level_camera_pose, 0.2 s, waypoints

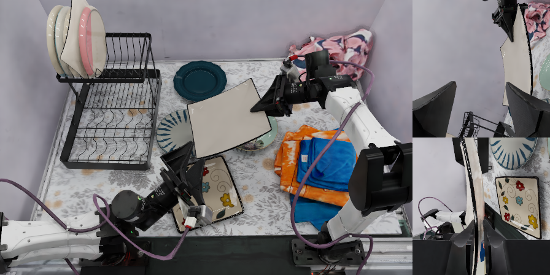R 121 717 524, -84 49 24, 49 87 -6, 9. L -38 654 346, 77 -24 59, 38 92 -13, 65. Camera 964, -2 86 52, 100 2 0
R530679381416549524549587494009 L490664336577476559538592487065

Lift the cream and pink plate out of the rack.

R529672379411541521542591500000 L483677337575492565529593479065
